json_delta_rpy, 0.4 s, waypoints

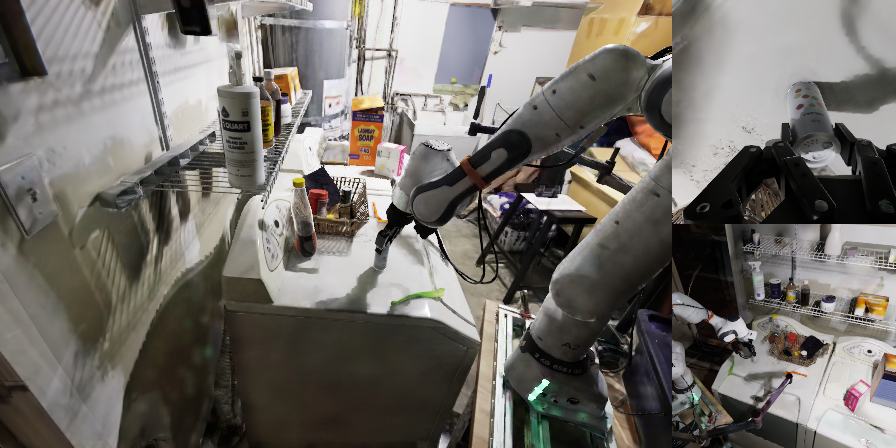R 445 -116 75, 25 -6 -97, 21 98 0, 41. Camera 265 658 630, 34 -78 -53, -90 -43 6

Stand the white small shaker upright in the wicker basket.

{"arm": {"position": {"x": 0.0, "y": 0.4, "z": 75.9}, "rotation": {"roll": 0.3, "pitch": 0.4, "yaw": -0.6}, "grip": 0.01}}
